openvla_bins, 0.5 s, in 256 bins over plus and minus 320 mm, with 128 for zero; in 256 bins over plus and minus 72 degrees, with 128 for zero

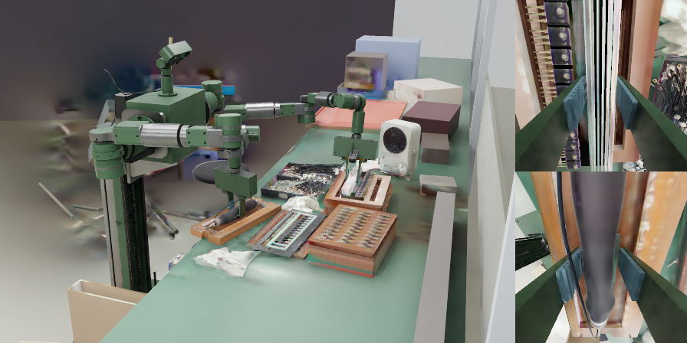R -72 138 1932, 3 93 38, 79 21 -58, 40. L 351 26 2053, -7 98 16, -94 -12 31, 33. Camera 832, 0 -94 -34

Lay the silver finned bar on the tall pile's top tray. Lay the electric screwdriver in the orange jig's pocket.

128 118 124 128 128 128 160 128 119 125 128 128 128 142
